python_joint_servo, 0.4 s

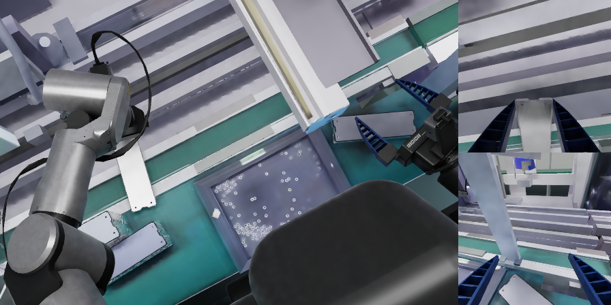R joints 44 -13 -16 -107 54 -43 -21, 241 -321 129, 93 25 -27, 26 -97 -3, 102. L joints -63 23 -57 -47 -118 -77 -113, 436 131 24, -4 1 -100, -18 -98 0, 52. Camera 146 45 1145, 14 -8 -99, -47 -88 0
right.servo_j([0.762, -0.233, -0.287, -1.864, 0.945, -0.742, -0.364])
right.gripper.move(0.102)
left.servo_j([-1.108, 0.410, -1.001, -0.825, -2.062, -1.352, -1.972])
left.gripper.move(0.052)

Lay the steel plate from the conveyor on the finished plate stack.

right.servo_j([0.816, -0.242, -0.193, -1.945, 0.973, -0.635, -0.193])
right.gripper.move(0.094)
left.servo_j([-1.132, 0.415, -1.026, -0.919, -2.057, -1.401, -1.898])
left.gripper.move(0.039)
